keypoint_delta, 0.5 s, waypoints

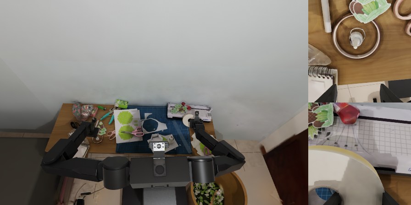R 355 1240 688, 4 68 73, 100 -6 -1, 40. L -436 1237 544, 0 100 1, 99 0 -13, 46. Camera 1354, 2 82 57, 100 -2 0

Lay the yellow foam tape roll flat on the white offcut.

R346481545517546432435551442 L500500500504500499496500501
